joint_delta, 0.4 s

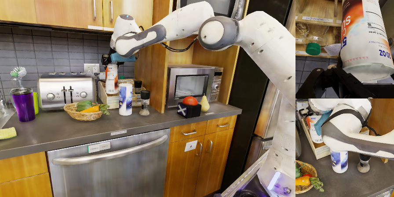R joints 19 45 -5 -61 -17 141 31, 878 216 255, 64 -6 -76, 9 100 0, 70. Camera -50 658 367, 74 -60 -29, -62 -79 5

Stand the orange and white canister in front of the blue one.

R496480506481500500494460
